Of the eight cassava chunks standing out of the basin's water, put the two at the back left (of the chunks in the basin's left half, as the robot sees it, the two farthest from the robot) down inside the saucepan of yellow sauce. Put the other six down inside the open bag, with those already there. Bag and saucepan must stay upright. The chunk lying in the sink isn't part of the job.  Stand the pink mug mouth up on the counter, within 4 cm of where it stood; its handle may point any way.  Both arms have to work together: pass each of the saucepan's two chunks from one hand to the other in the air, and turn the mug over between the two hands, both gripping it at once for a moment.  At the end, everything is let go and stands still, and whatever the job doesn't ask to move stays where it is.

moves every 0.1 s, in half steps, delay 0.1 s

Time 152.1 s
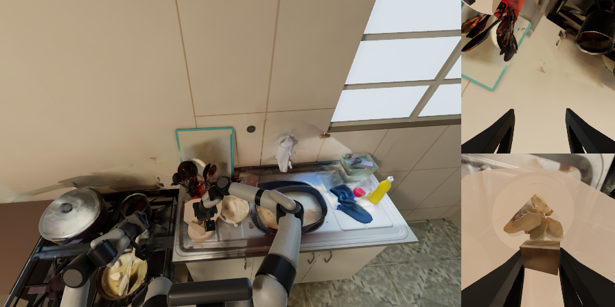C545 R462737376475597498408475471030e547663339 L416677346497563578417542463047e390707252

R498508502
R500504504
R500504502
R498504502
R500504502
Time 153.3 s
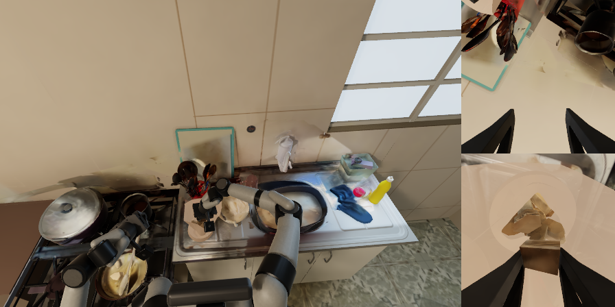C545 R462739377475597498407475472030e546665340 L416677346497563578417542463047e390707252

R494510500
R494510500
R492510499
R492510499
R494512500
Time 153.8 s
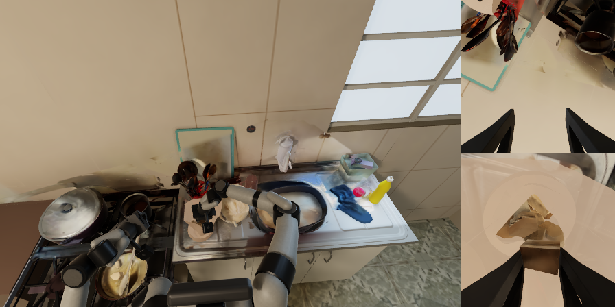C545 R460742377475597498407475472030e545666341 L416677346497563578417542463047e390707252

R494512500
R494510500
R494508500500500498490
R492510499
R494510500
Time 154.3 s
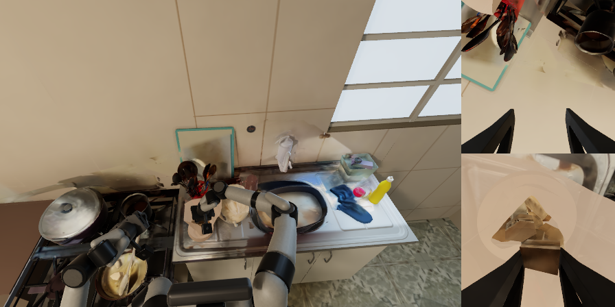C545 R459744377475597498407476472030e543668341 L416677346497563578417542463047e390707252

R498506500
hold
hold
hold
R502500500500500498514
R502500500500500498510
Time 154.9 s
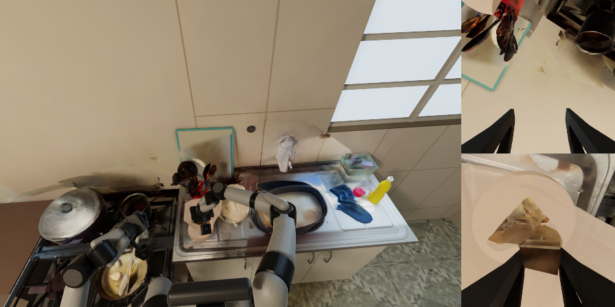C545 R458745377475597498407476472030e543669342 L416677346497563578417542463047e390707252

R502500500500500500509
hold
hold
hold
R514474499
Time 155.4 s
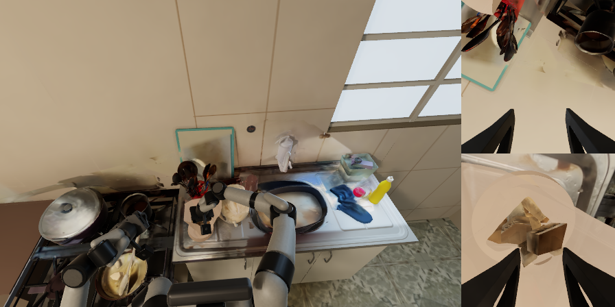C545 R458745377475597498407476472038e544667341 L416677346497563578417542463047e390707252

R526448500
R548414501
R558392508
R563382510
R563386510
